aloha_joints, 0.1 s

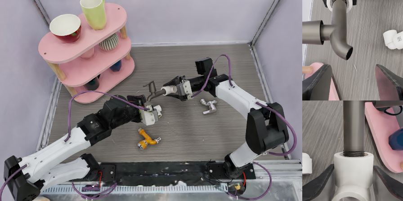R joints 20 92 64 -20 -68 -87, 309 -33 193, -10 96 -26, 73 25 64, 37. L joints -50 55 45 -15 2 49, 230 63 227, 56 -72 -42, -72 -16 -68, 47. Camera -159 18 955, 48 2 -88, -1 -100 -3
[-0.871, 0.956, 0.789, -0.260, 0.029, 0.853, 0.55, 0.355, 1.600, 1.116, -0.347, -1.193, -1.521, 0.43]

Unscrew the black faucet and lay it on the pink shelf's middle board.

[-0.865, 1.039, 0.784, -0.110, 0.048, 0.864, 0.48, 0.355, 1.600, 1.116, -0.347, -1.193, -1.521, 0.00]
